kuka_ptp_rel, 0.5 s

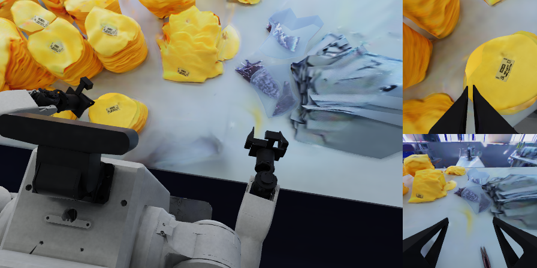R joints 37 -9 -20 129 -15 -26 9, 397 -375 193, 93 -3 -37, -3 -100 0, 89. L joints 50 78 -91 -115 72 28 -10, 446 299 101, 41 -29 -86, -58 -82 0, 9. Camera 60 -192 1167, 29 4 -96, 15 -99 0

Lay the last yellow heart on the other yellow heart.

L: PTP_REL {A1 -0.03, A2 -0.01, A3 0.13, A4 -0.05, A5 0.19, A6 0.21, A7 -0.27}
L: GRIP(25.6)
